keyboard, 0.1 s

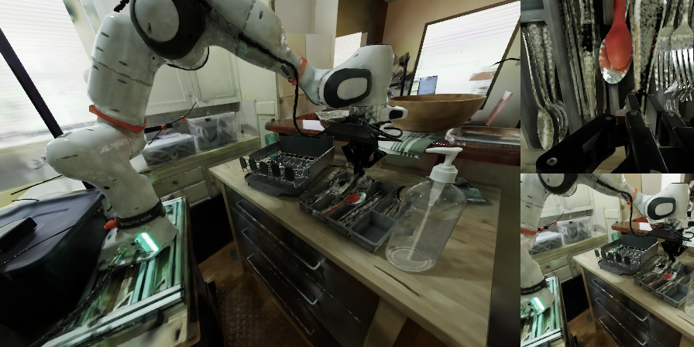R 306 273 510, 7 100 5, -49 -1 87, 11. Camera 383, -5 43 90, 99 11 0

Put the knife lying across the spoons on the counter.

> x11
